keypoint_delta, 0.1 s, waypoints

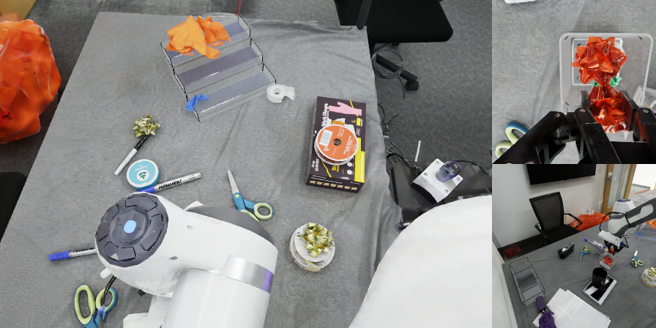R -100 623 82, 0 100 0, -100 0 -7, 34. Camera 742, 0 89 46, 100 0 0

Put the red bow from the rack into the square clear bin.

R496532499466500500534500504
